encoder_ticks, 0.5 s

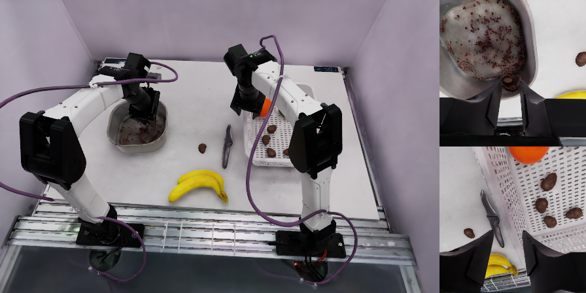R joints 30 117 112 -70 16 46, 384 -107 146, 36 -12 -93, -30 -95 1, 46. L joints -13 98 81 -52 -2 -6, 355 224 121, 35 -5 -94, -12 -99 1, 29. Camera -164 -49 821, 52 3 -85, 5 -100 -1
2391,3380,3325,1251,2230,2572,46,1900,3163,2970,1455,2029,1976,29

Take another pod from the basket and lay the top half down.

2284,3359,3277,1257,2269,2666,47,1735,3148,2895,1675,1903,1844,27
